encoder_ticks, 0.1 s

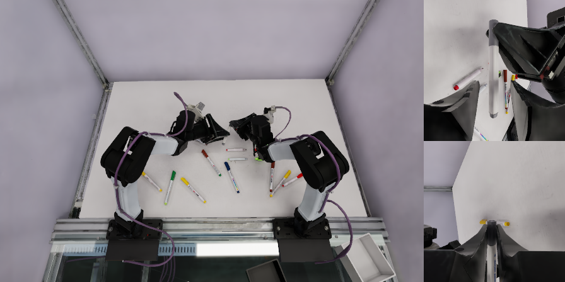R joints 27 104 42 39 4 70, 417 -74 92, 86 35 -38, -19 -48 -86, 11. L joints -30 111 53 33 28 -57, 360 -26 95, 45 -81 -37, -15 -48 87, 41. Camera -171 6 960, 50 1 -87, 0 -100 -2
2354,3235,2531,2496,2095,2842,11,1701,3312,2650,2426,2371,1402,41

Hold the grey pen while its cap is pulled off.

2354,3235,2531,2496,2094,2842,0,1699,3312,2651,2421,2373,1406,42
